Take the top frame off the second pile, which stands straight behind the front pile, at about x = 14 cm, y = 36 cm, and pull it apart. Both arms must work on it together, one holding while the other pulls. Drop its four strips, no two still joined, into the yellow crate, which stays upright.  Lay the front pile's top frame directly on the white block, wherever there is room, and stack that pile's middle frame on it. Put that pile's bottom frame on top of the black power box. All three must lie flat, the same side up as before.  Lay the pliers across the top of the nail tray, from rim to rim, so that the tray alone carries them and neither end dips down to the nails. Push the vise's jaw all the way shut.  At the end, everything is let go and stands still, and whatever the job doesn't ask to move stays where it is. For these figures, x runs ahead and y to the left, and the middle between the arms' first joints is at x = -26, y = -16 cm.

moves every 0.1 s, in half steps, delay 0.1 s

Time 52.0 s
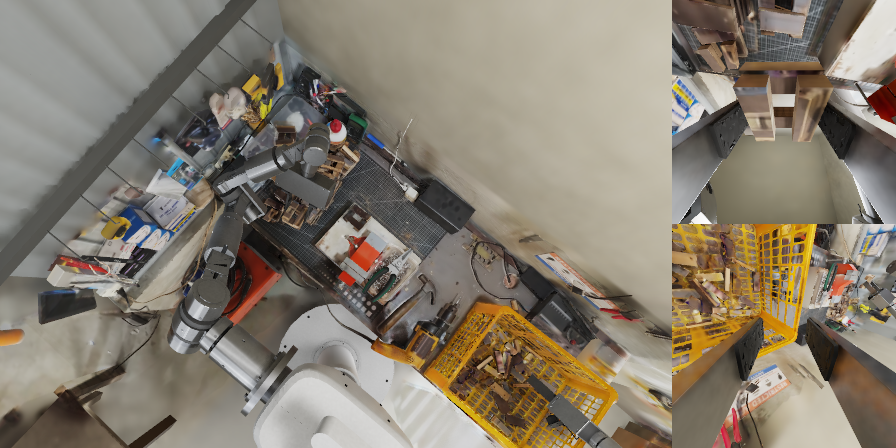C581 R630801196462577552435438544040e667804115 L471839311476583450587495452060e429805324

L530508501500502500490e526498501
L603524502505510495490e587490500
L680536503513518488490e646476495
L710534506523526489490e675456484
L690520508529528491490e664446475
L622508508523518493490e604460478
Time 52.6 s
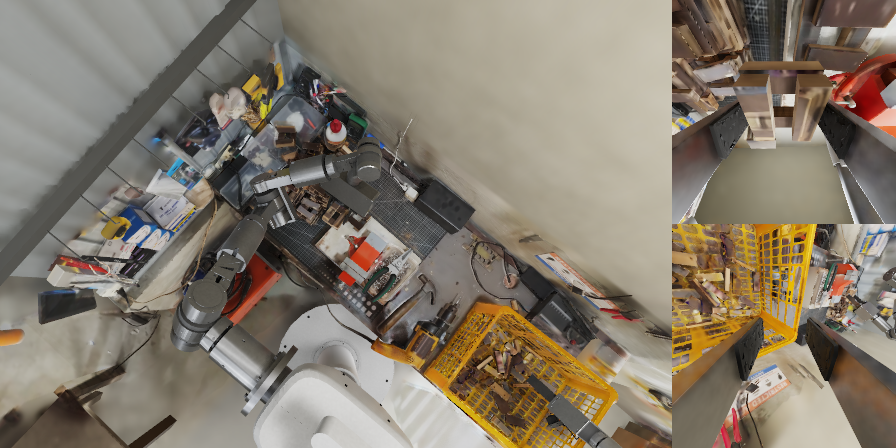C581 R630801196462577552435438544040e667804115 L507847312475589463579497439060e454800323

L553500502510508497490e543480489
L510498501
hold
hold
hold
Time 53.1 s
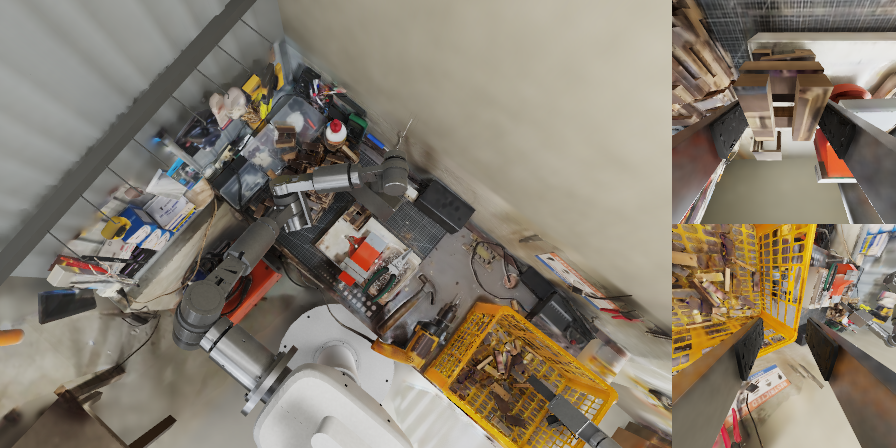C581 R630801196462577552435438544040e667804115 L518848312475592471575500434060e466796320

L500512500
L500524500
L500528500
L498520500
L498508500500500500516
L500502500500500500516
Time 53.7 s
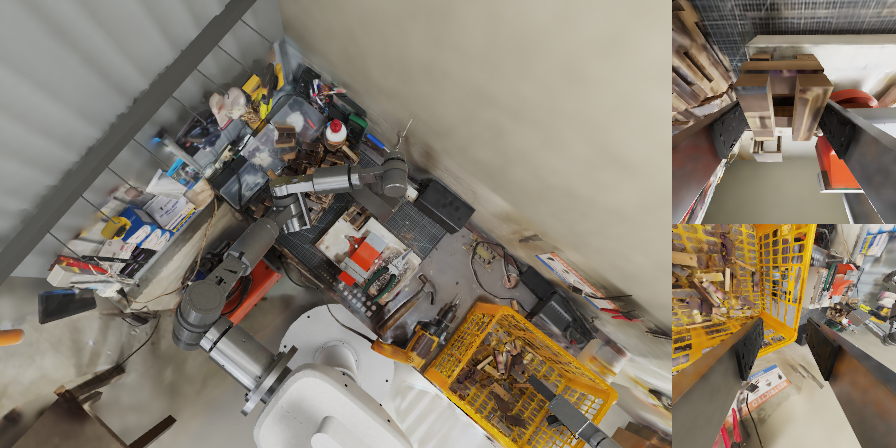C581 R630801196462577552435438544040e667804115 L518851313475593471575500434062e466797320

L500500500500500500510
hold
hold
hold
L492468501498506498500
L486436502494512499500
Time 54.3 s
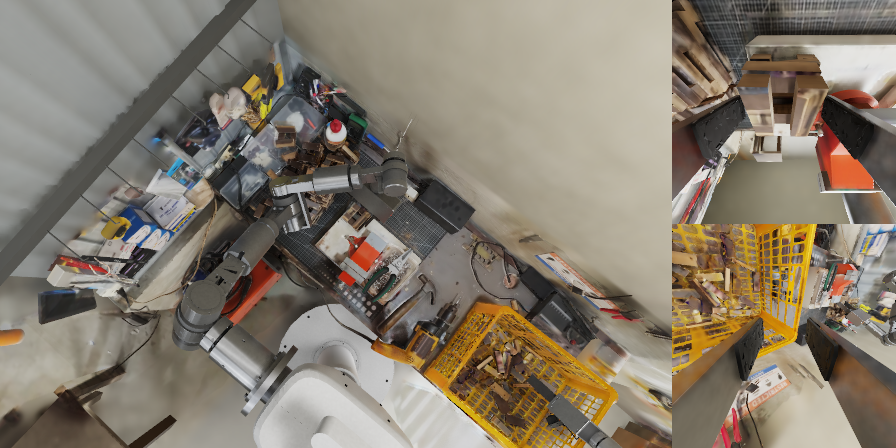C581 R630801196462577552435438544040e667804115 L518851312475592471574499433076e466797320

L474440503487522495519
L466454504483528494519
L462462504483528494505
L462462502485530494500
L462462502483530494500
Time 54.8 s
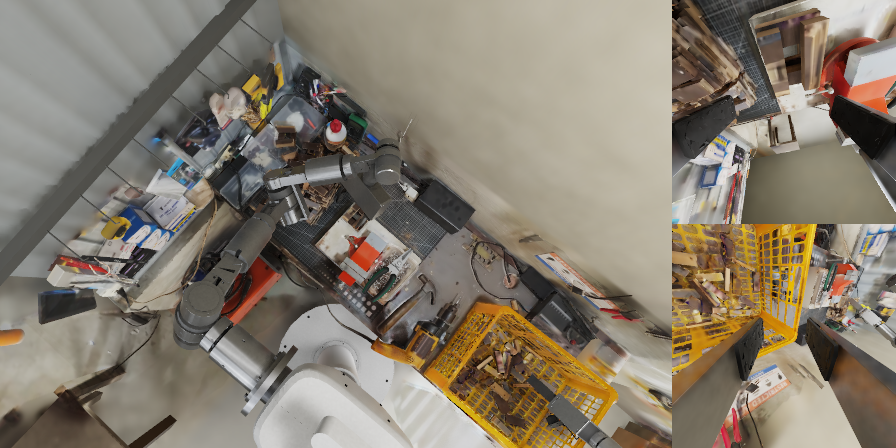C581 R630801196462577552435438544040e667804115 L510838313472589465557486419095e462792324

L462462504483530494500
L462462504483528494500
L462460502483528494500e474470521
L478478503475556477500e480474516
L492494503467584462500
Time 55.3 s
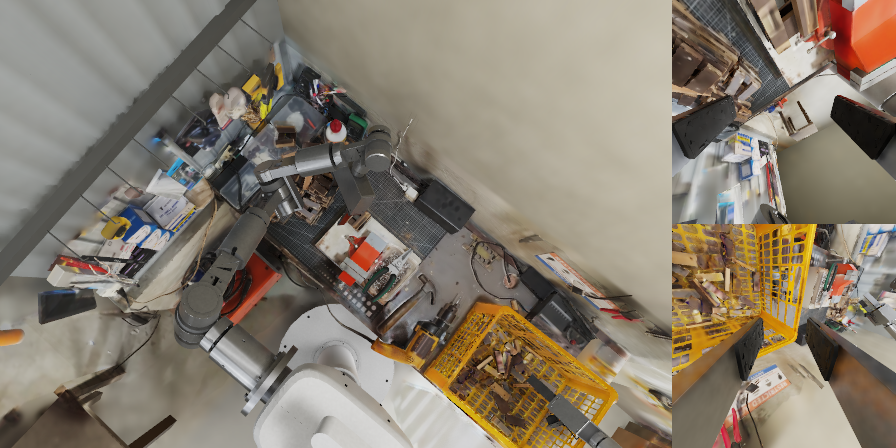C581 R630801196462577552435438544040e667804115 L500828314467586460526467409095e458787328

L498500500467590460500
L500500500467590460500
L500500500467588460500
L500500500467588460500e495490505
L500500500465590458500e493490507
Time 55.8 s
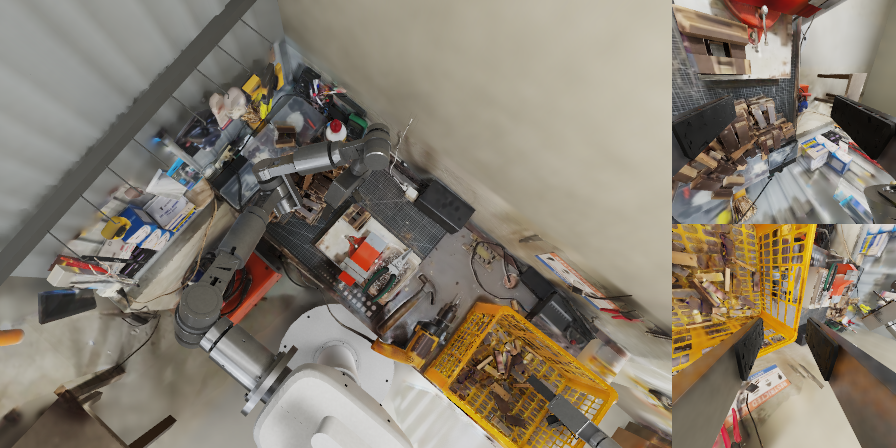C581 R630801196462577552435438544040e667804115 L500828314467586461436449442095e457786328

L500498500465588458500
L500500500467588460500
L500500500467588460500
L500500500481550478500
L500500500498510496500
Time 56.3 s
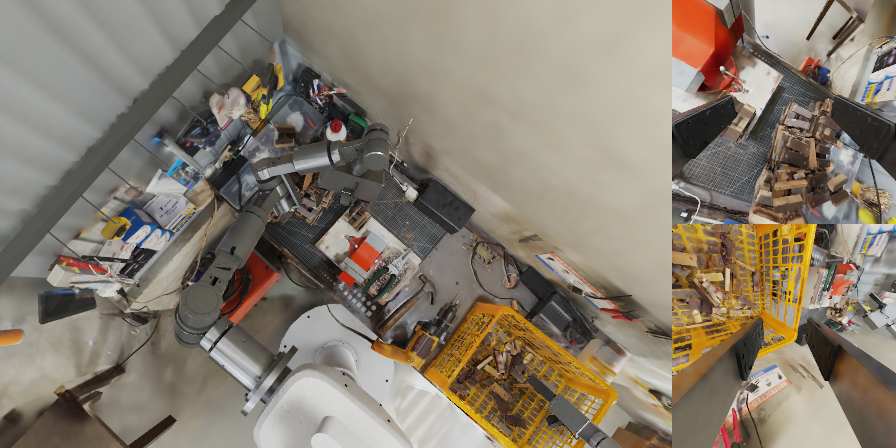C581 R630801196462577552435438544040e667804115 L500828314467586461406475524095e456785329

hold
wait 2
L496494502500502484500
L492490503501506470500
L489490505502508468500
L490488503502508466500
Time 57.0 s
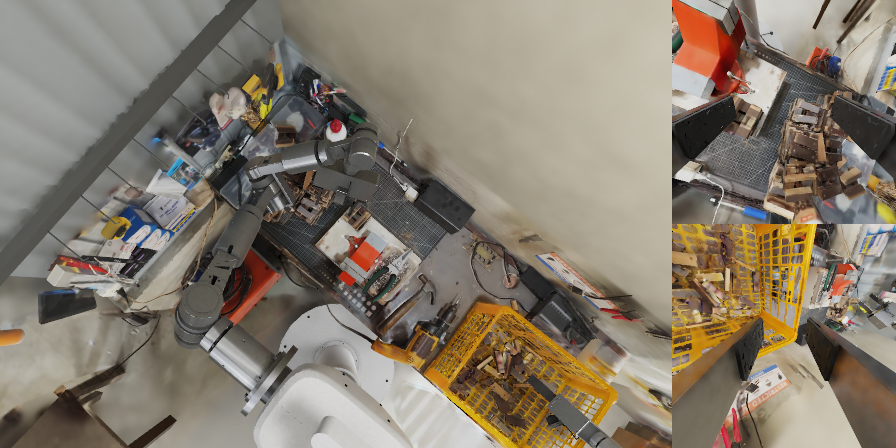C581 R630801196462577552435438544040e667804115 L499826315478590463405489529095e449787330

L490488503502506466500
L491488505502506466500
L491488505502508466500
L488488503502508466500
L492494501500504482500
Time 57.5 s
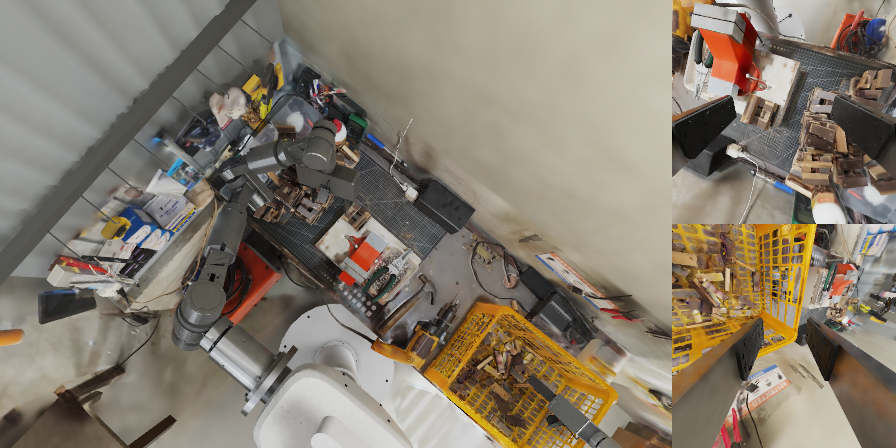C581 R630801196462577552435438544040e667804115 L498822315507594465409520537095e433792331

hold
hold
hold
L493512507e498510496
L469546524504502504500e484538482
L432586540509504507500e468570463
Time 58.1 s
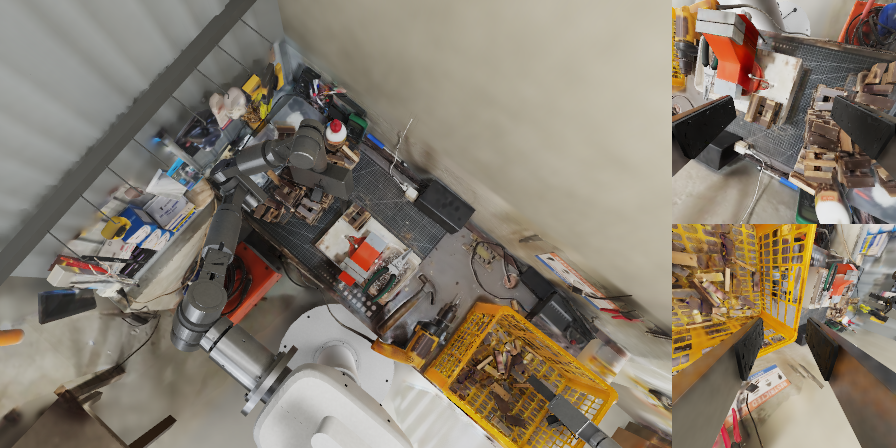C581 R630801196462577552435438544040e667804115 L495824317511593465411524538095e426796329

L394614544510502513500e449594443
L363626538508502519500e440600431
L341624520505502524500e432596421
L339606505503500526500e432580421
L360578492501500524500e444558434
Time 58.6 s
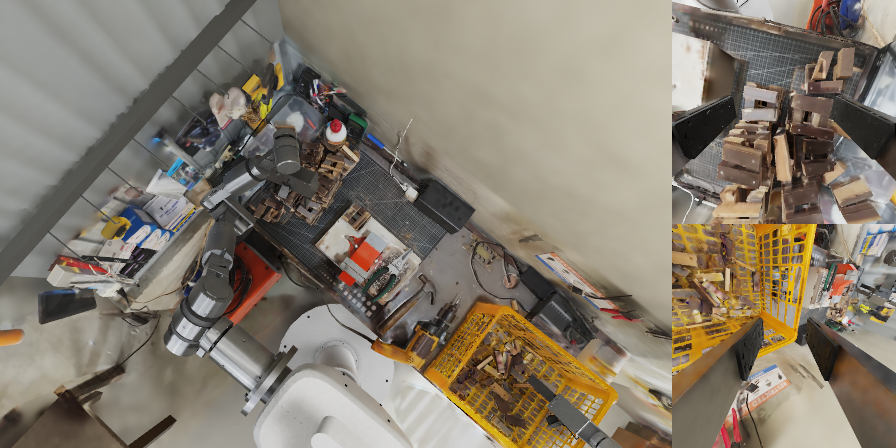C581 R630801196462577552435438544040e667804115 L463853326496596472410508543095e414818314

L412544490500498516500e465534458
L465518494499498506500e486514482
L494504499
hold
hold
